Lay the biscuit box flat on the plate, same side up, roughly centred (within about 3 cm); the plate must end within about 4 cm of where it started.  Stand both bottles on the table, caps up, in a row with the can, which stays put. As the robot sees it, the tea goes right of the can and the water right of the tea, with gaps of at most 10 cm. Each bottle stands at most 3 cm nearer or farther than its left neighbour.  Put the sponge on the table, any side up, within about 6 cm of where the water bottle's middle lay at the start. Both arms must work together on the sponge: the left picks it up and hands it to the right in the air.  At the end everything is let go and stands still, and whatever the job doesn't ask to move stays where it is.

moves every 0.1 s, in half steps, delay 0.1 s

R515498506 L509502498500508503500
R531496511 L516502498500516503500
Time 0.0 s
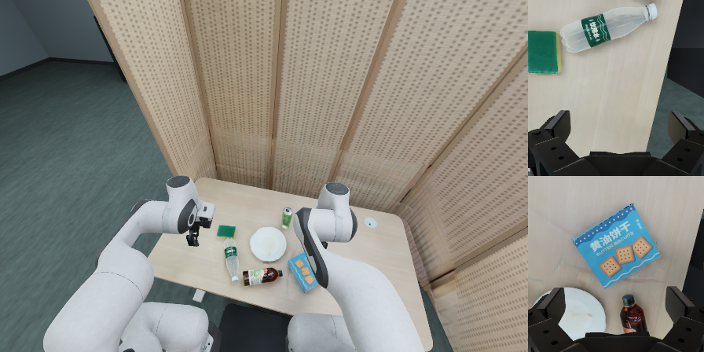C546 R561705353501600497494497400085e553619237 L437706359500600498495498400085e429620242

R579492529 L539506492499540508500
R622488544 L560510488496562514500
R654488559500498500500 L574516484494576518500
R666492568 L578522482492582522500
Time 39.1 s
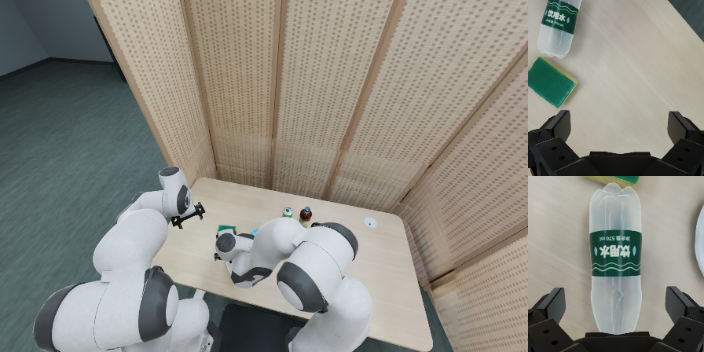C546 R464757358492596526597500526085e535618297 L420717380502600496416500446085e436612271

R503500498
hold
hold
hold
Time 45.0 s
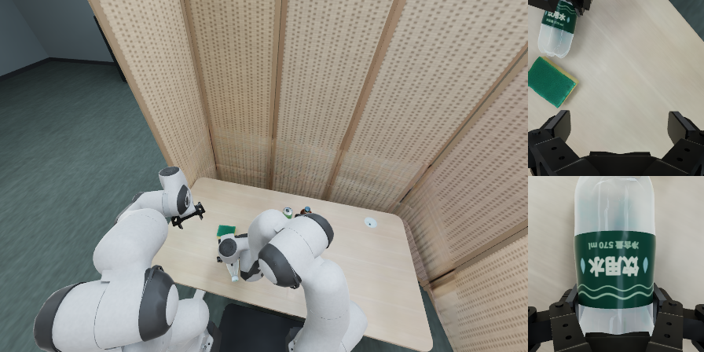C546 R464775362492596526596500526052e526628311 L420717380502600496416500446085e435612271

R500504503
R500504503
R500492503
R500480503
R500444503
R500408503
R498396501
R502396499
R505420493
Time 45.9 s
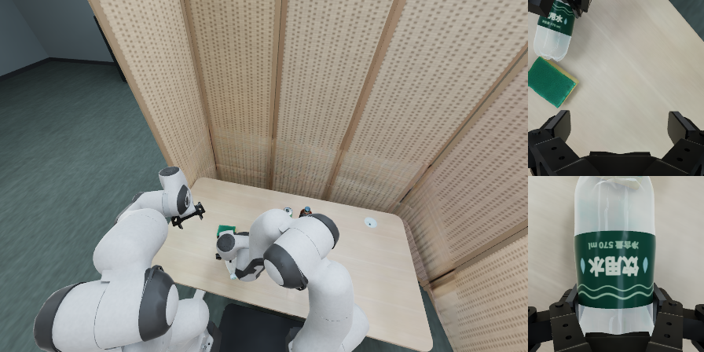C546 R463769364493597525597501525052e529625309 L420717380502600496416500446085e435612271

R507446489
R506466488
R503476490
R502478493
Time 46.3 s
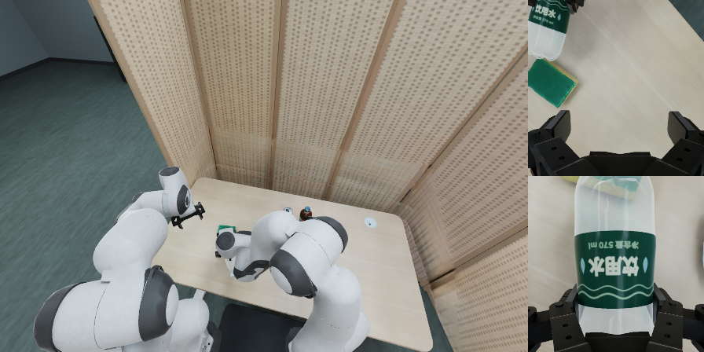C546 R464763363493596526597500525052e532622305 L420717380502600496416500446085e435612271

R499476496
R499474498
R499478498
R502484499
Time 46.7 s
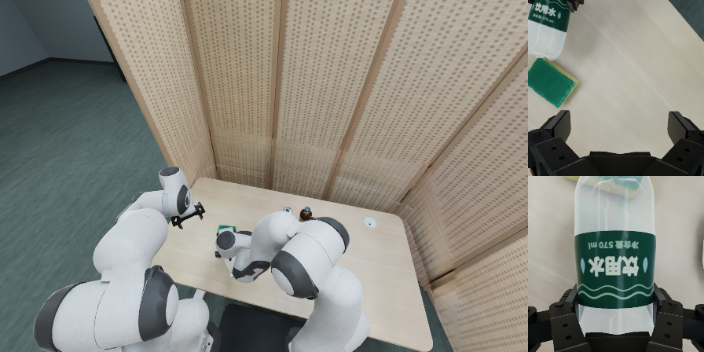C546 R463762363492596526597501526052e533621304 L420717380502600496416500446085e435612271

R503494498
hold
R500506500
R498506501
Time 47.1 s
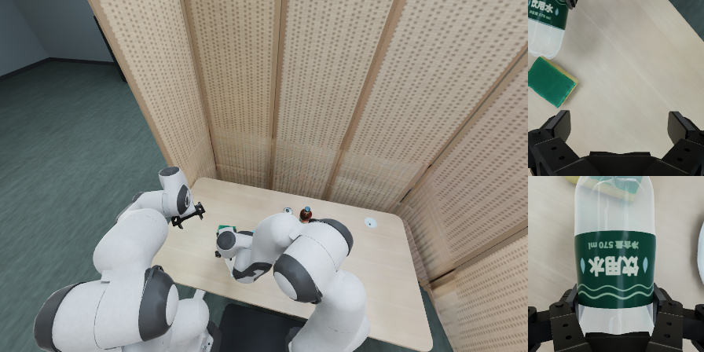C546 R464760362492596527596500526052e534620302 L420717380502600496416500446085e435612271

R497504502
R495504504
R495504504
R499490498
R503474495
R518432484498504504490
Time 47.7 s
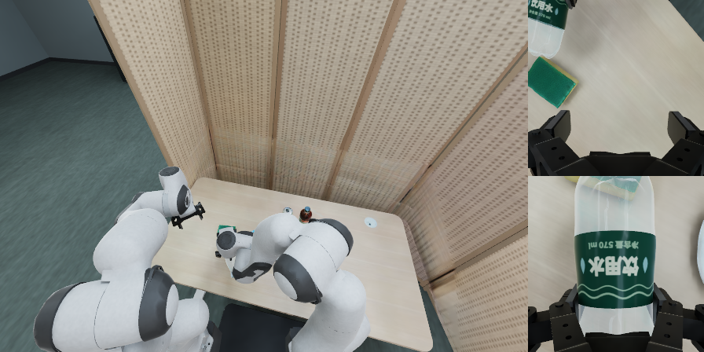C546 R464760362492596526596501526052e535619301 L420718380502600496416500446085e435612271

R532390472499506506490
R558358467500510510490
R581340467503514513490
R603342472502520519490
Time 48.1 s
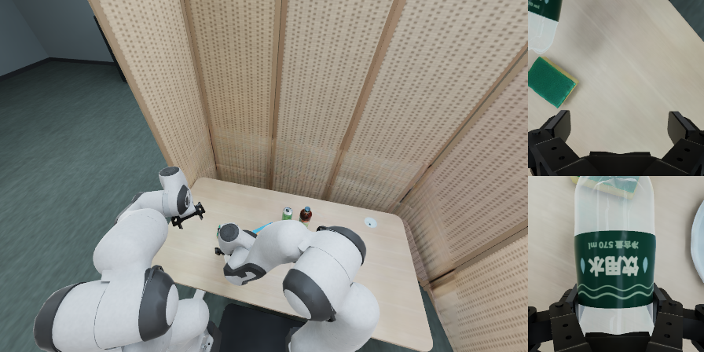C546 R466748360488597521597507522052e540615290 L420718380502600496416500446085e435612271

R613352479499526524490
R621368488494532531490
R623382497487534536490
R626400508482538542490
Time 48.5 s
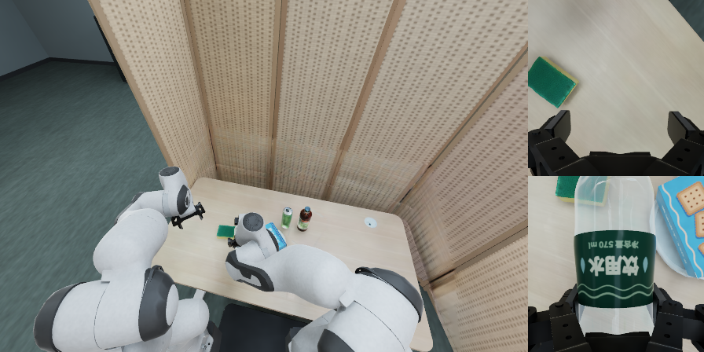C546 R482727358480596520598519508052e554612265 L420718380502600496416500446085e435612271

R628412513479540545490
R630426522473542547490
R628434526470542546490
R631444537466542547490
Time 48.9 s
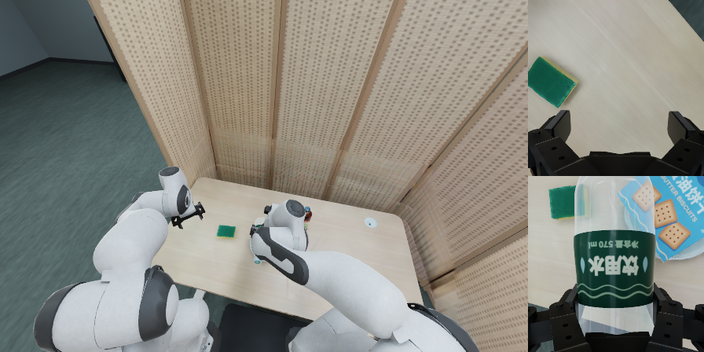C546 R502715361462592514591539485052e568615252 L420718380502600496416500446085e435612271

R633450545463544547490
R634456557459544545490
R635460564456542545490
R637470573452540543490
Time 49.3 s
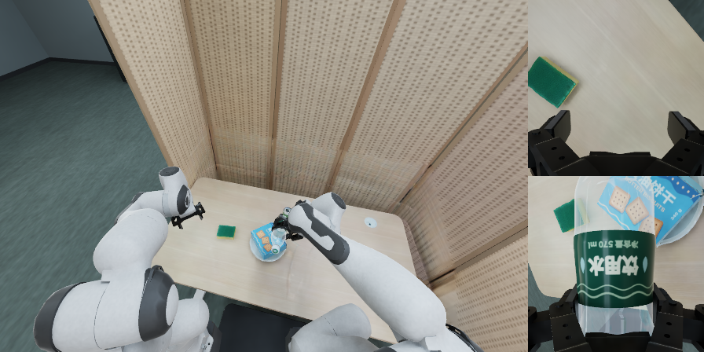C546 R523708365443582508572555458052e574616250 L420718380502600496416500446085e435612271

R640482580447538539490
R643498591443534535490
R646510594439532533490
R647522598436528528490
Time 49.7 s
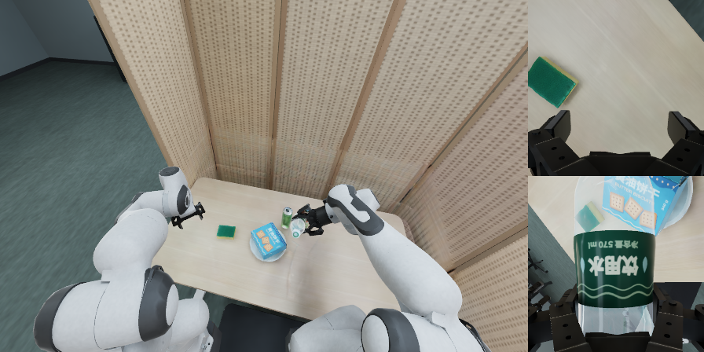C546 R542702372424565503546558433052e574614261 L420718380502600496416500446085e435612271

R647532598434524527490
R647544598432520523490
R647556598429516523490
R641576598431512522490
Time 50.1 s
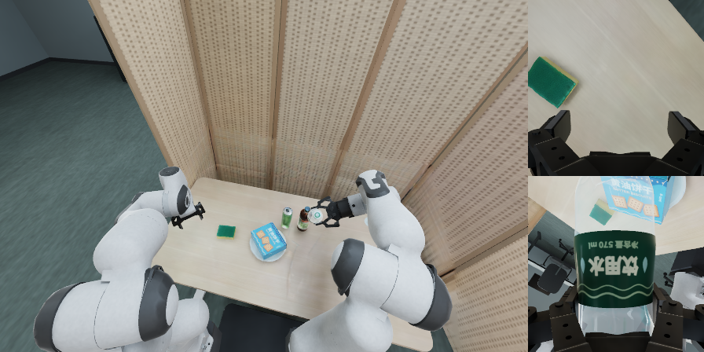C546 R562700382412547499524544413052e567615291 L420718380502600496416500446085e435612271

R636590594428508521490
R614610589431504519490
R594618584437502517490
R561628574447498511490
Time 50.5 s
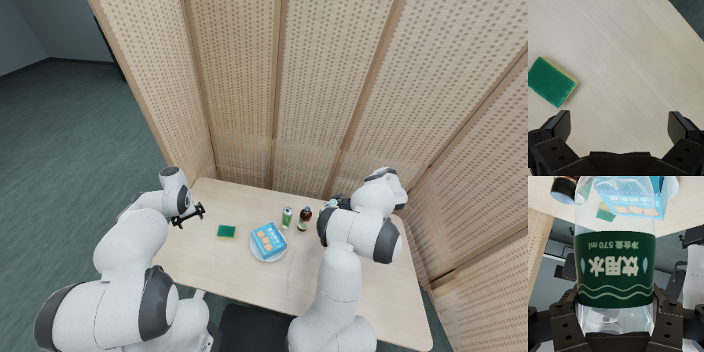C546 R580710395406533496512522403052e569633325 L420718380502600496416500446085e435612271

R535632564459496507490
R515634557467494503490
R504634553471494502490
R503628546473494501490
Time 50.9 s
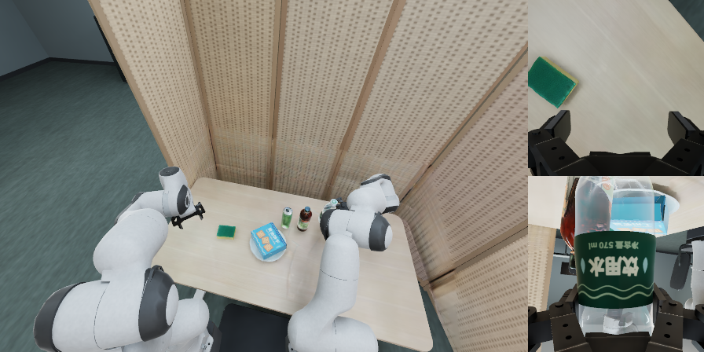C546 R585730405404527493510511401052e578653339 L420718380502600496416500446085e435612271

R508626539476496499490
R513608526478498497490
R514590514480498498490
R515570506482498496490
